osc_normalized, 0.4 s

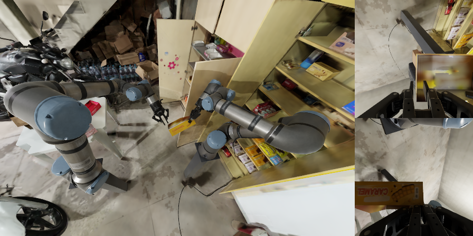R 150 -277 436, -49 61 -62, -74 8 66, 2. L 199 -116 381, -63 -41 -66, 21 -91 36, 24. Camera -274 -24 1078, 57 -21 -79, -21 -97 11

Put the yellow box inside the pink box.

[0.000, 0.000, 0.000, 0.000, 0.000, 0.000, 1.00, -0.039, -0.025, -0.043, 0.000, -0.019, -0.017, 0.45]
